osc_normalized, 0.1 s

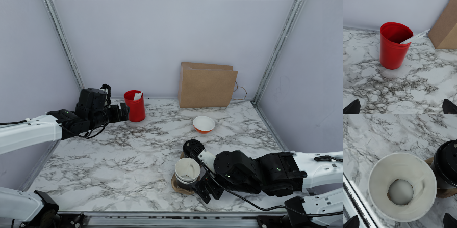R 110 -93 138, 46 56 -69, 78 -63 0, 94. L 360 230 211, 86 -18 -47, -8 -97 22, 94. Camera -176 9 646, 77 -1 -64, 0 -100 1

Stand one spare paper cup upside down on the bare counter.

[0.005, 0.002, -0.017, 0.000, 0.000, 0.000, -1.00, 0.000, 0.000, 0.000, 0.000, 0.000, 0.000, -1.00]
